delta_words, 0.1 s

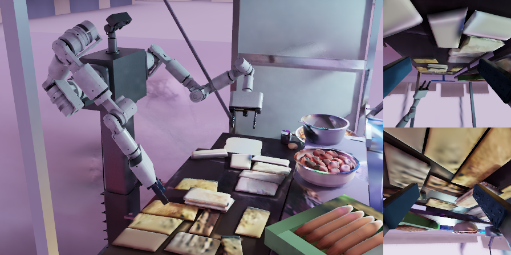R -99 716 1286, 49 87 9, -18 0 98, 75. L 251 692 1929, -15 67 -72, 98 -1 -21, 94. Camera 847, 0 34 94, 100 0 0

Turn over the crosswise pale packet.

R right 0 tipaway 0 close 1 L right 1 up 13 away 5 tipaway 0 open 1
